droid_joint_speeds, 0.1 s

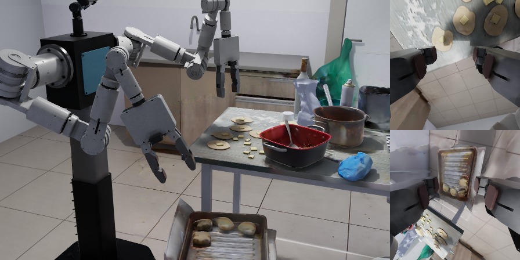R joints 150 -110 76 99 2 -135 -84, 581 -266 69, 41 16 -90, -85 -28 -44, 101. L joints -154 -74 104 -99 -45 150 -14, 504 516 157, 8 0 -100, -38 -92 -3, 102. Torso joints 351. Base. Head 20 57. Camera 1175 -1517 734, -36 87 -34, 92 39 0

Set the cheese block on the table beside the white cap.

[0.00, 0.00, 0.00, 0.00, 0.00, 0.00, 0.00, 0.00, 0.00, 0.00, 0.00, 0.00, 0.00, 0.00, 0.00, 0.00, 0.000, 0.048, -0.018, -0.01, 0.00, 0.00]
